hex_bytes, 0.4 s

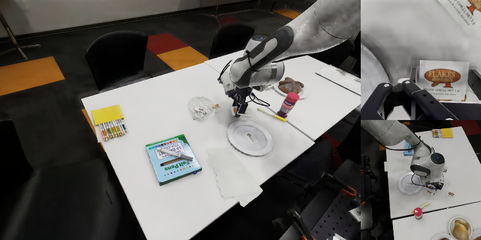R 306 612 679, 1 100 -1, 3 1 100, 72. Camera 618, 5 71 70, 100 -7 0

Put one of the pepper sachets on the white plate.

8008067E47F380A7F16B2
